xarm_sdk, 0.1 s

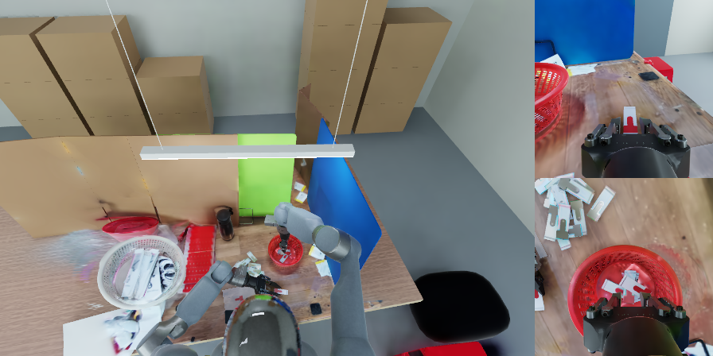R 593 -75 50, -4 -5 -100, 98 -19 -3, 31. L 399 -48 8, -7 -88 -48, -100 9 -1, 32. Camera -73 -11 1296, 68 3 -73, 4 -100 0
right.set_servo_cartesian([592.6, -74.6, 49.8, -178.3, 3.3, 79.3])
right.set_gripper_position(253)
left.set_servo_cartesian([398.6, -47.5, 8.2, -179.3, -61.5, -95.6])
left.set_gripper_position(267)

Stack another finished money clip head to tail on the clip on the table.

right.set_servo_cartesian([593.1, -74.1, 50.9, -177.6, 3.1, 81.7])
right.set_gripper_position(257)
left.set_gripper_position(278)
